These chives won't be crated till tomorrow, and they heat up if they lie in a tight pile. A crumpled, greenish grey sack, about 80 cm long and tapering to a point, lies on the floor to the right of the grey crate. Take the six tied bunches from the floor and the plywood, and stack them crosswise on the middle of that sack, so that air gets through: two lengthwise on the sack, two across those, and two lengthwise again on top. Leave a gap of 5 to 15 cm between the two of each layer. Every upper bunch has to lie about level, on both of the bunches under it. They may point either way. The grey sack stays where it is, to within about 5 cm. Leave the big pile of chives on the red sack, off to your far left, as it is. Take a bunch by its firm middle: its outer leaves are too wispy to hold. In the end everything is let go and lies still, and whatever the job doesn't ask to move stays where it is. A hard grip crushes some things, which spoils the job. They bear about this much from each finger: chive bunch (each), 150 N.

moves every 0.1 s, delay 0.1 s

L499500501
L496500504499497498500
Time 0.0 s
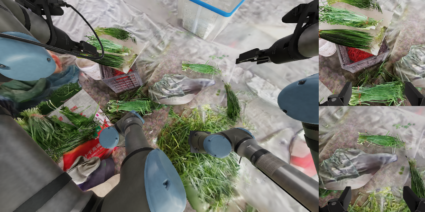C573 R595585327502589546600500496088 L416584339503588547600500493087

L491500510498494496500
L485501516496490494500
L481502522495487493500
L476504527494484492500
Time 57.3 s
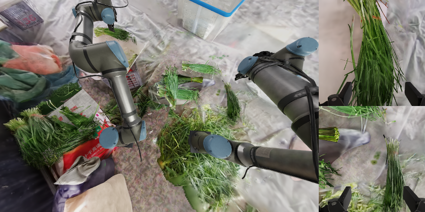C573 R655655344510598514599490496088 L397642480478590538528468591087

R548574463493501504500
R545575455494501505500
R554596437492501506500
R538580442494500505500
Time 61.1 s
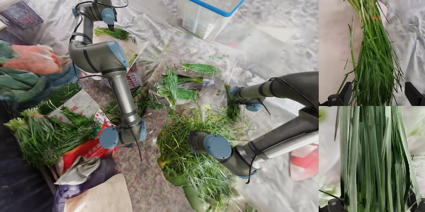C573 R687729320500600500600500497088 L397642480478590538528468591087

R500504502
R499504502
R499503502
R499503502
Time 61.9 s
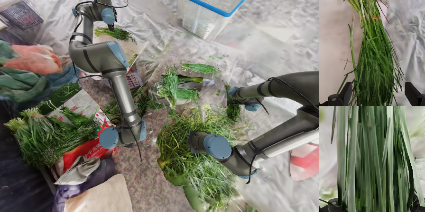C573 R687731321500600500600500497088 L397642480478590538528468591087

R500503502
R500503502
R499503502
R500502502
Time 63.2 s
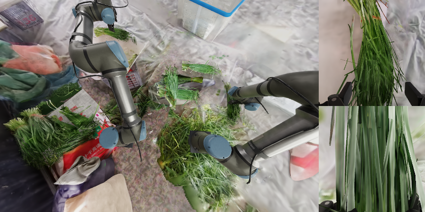C573 R687732321500600499600500498066 L397642480478590538528468591087

R500494501501500500460
R499472501500500500460
R498450502500500499460
R490435506
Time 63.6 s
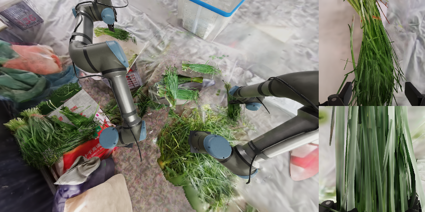C573 R686726321499600499600501499065 L397642480478590538528468591087

R482438509
R471443513
R466445515
R463448516
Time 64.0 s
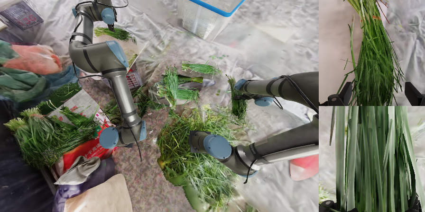C573 R681707324500600499600500499065 L397642480478590538528468591087

R463448516
R476466510
R489484505
hold
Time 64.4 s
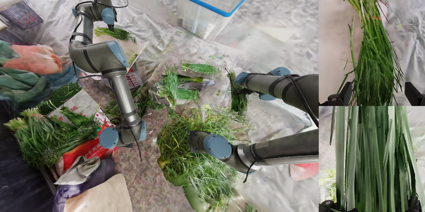C573 R668690330500600499600500499065 L397642480478590538528468591087

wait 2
R495500506
R478502522
R452505544
R423508562
R399510571
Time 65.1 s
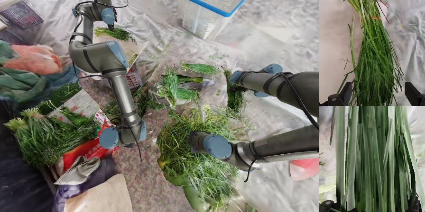C573 R658691339500600499600500499065 L397642480478590538528468591087

R379511570
R367512562
R361512549
R367511534
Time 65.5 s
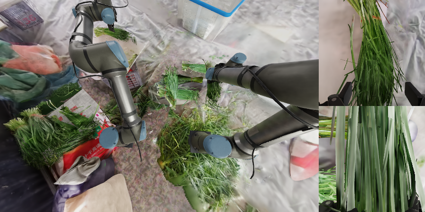C573 R615695363500600499600500499065 L397642480478590538528468591087

R381510520
R406508509
R440505503
R472502501
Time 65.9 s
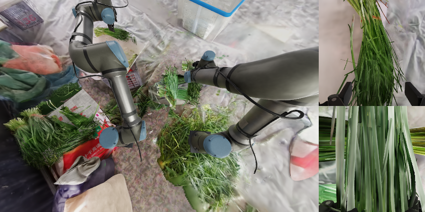C573 R576698370500600499600500499065 L397642480478590538528468591087

R492501501
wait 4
R500504500
R500508500
R500510500
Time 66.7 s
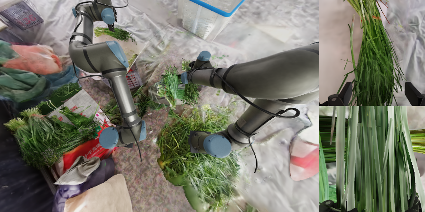C573 R571699371500600499600500499065 L397642480478590538528468591087

R500510499
R500509499
R500509499
R500508499
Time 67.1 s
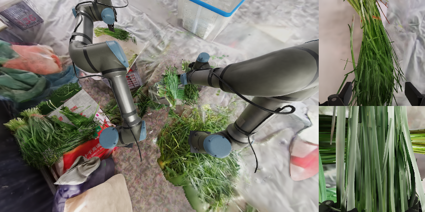C573 R571702371500600500600500499065 L397642480478590538528468591087

R501507499
R501506498
R501506498
R500505498
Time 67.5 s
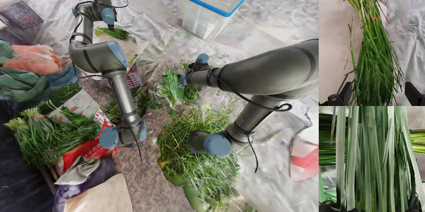C573 R571704371500600500600500499065 L397642480478590538528468591087

R500505499
R500504499500500501490
R501504499
R501504499
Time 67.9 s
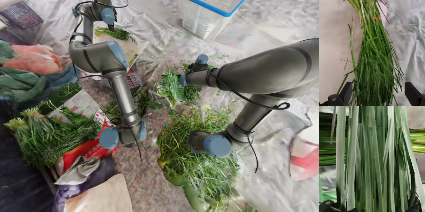C573 R571706371500600500600500499065 L397642480478590538528468591087

R501504499
R501504499
R501503499
R501504499
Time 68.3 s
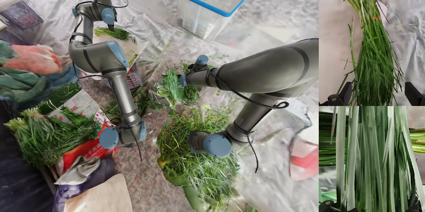C573 R571707371499600500600501499065 L397642480478590538528468591087

R501504499
R501504499
R501503499
R501503499
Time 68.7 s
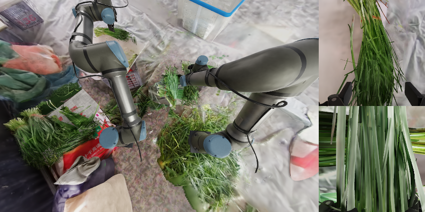C573 R571708371499600500600501499065 L397642480478590538528468591087

R501503499
R501502499
R501501499
hold
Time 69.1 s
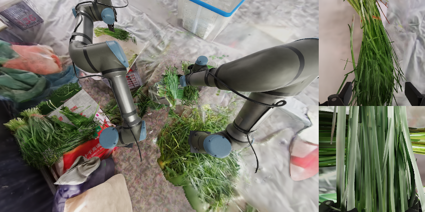C573 R571709371499600500600501499065 L397642480478590539528468591087

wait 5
R500500499500501499522
R500499499500501499522
R500499499500501499522
R499498501500500500515
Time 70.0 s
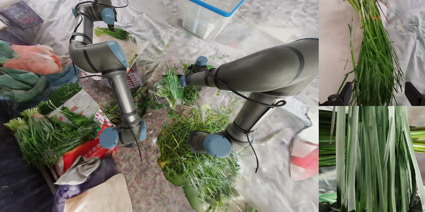C573 R572709371500600500600500498072 L397642480478590539528468591087

R500480500
R501462500
R504449505501502500500
R506450510501504500500
